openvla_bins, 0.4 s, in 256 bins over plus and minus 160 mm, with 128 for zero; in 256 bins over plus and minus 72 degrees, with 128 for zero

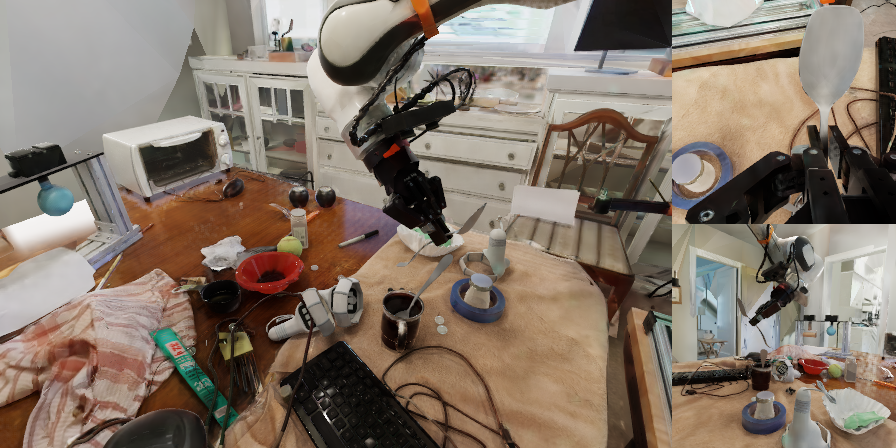R 161 17 523, 54 83 -11, -70 38 -61, 8. Camera 528, -1 -86 -51

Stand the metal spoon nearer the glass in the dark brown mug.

131 152 135 124 133 123 0
